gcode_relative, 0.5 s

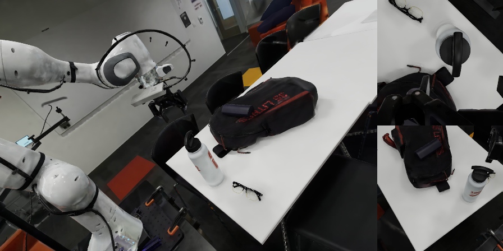R 425 -16 371, 1 1 -100, -59 81 0, 82. Camera 156 -692 681, 36 82 -44, 68 -56 -48

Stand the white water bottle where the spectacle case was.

G91 G1 X-0.1 Y0.7 Z0.2 A0.0 B0.0 C0.0 S83.2
